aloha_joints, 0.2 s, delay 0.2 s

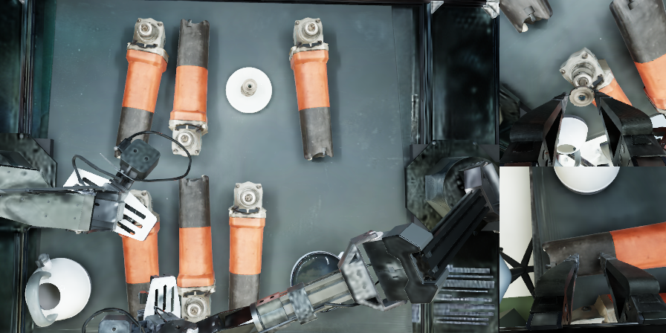R joints 24 50 -42 -21 51 35, -231 171 78, 2 59 -81, 100 -3 0, 24. L joints -8 -10 32 -1 69 -66, -44 197 129, -1 2 -100, -52 -85 -1, 30. Camera 1 -8 852, 5 -3 -100, 1 -100 3
[-0.133, -0.171, 0.561, -0.011, 1.199, -1.153, 0.49, 0.416, 0.864, -0.738, -0.358, 0.882, 0.615, 0.39]

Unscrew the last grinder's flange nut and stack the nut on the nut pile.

[-0.135, -0.182, 0.548, -0.004, 1.203, -1.157, 0.00, 0.416, 0.855, -0.753, -0.373, 0.874, 0.621, 0.40]
